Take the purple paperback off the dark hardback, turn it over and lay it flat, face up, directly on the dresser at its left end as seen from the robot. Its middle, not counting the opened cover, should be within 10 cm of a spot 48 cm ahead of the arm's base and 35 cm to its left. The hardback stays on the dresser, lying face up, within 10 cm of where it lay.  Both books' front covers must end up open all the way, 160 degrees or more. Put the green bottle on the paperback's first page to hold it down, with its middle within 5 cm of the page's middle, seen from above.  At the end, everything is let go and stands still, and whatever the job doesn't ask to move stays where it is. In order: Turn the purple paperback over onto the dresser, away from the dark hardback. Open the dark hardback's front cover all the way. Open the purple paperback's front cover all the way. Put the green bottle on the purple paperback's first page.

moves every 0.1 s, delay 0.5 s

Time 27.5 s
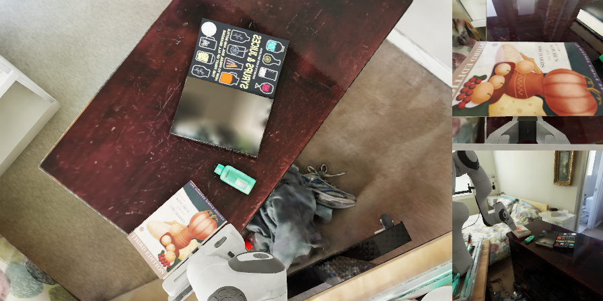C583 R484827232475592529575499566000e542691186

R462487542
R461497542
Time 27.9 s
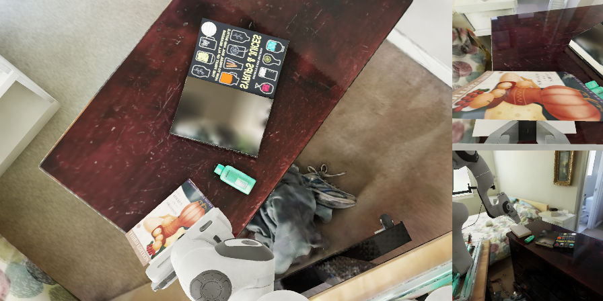C583 R476813241475592530575499566000e550684194

R468530531
R472534528
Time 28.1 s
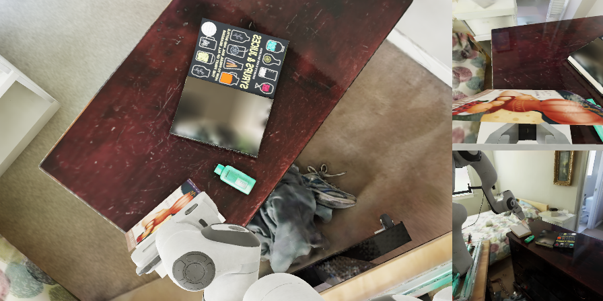C583 R469808250475592530575499566000e550684199

R481532518
R487527512
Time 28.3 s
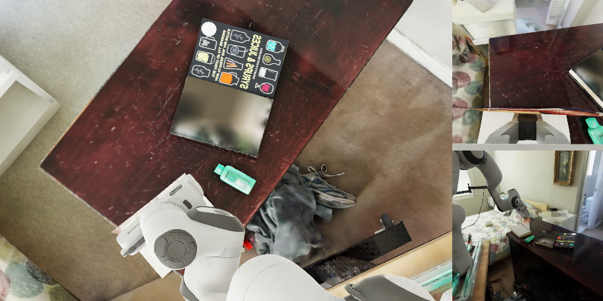C583 R461808259475592530575499566000e547688205

R493517505
R495513503
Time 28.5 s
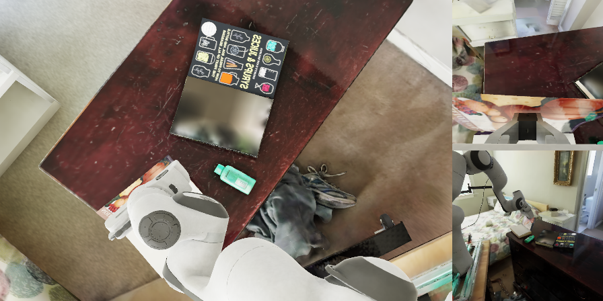C583 R455814266475592530575498566000e542695210

R497506501
R498501500
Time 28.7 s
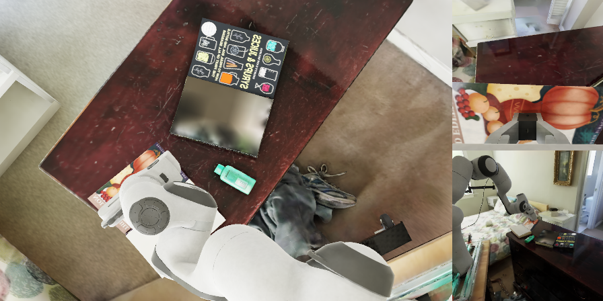C583 R450821272476592530575498566000e538703214

hold
hold
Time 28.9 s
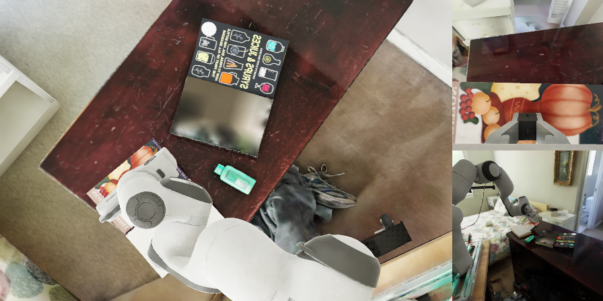C583 R448826273476592530575498566000e535708216

R511486500498499499500
R524473499497497497500
